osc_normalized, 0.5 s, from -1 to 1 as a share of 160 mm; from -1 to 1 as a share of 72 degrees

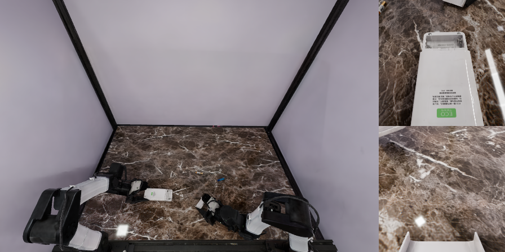R 190 -28 12, 56 72 -41, 79 -62 0, 54. L 224 246 61, 2 -84 -54, -100 1 -6, 54. Camera -88 60 874, 69 -2 -72, -1 -100 3

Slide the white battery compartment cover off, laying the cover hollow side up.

[0.005, -0.001, 0.000, 0.002, -0.003, -0.004, 0.10, 0.001, 0.002, -0.001, 0.004, 0.001, -0.001, 0.07]
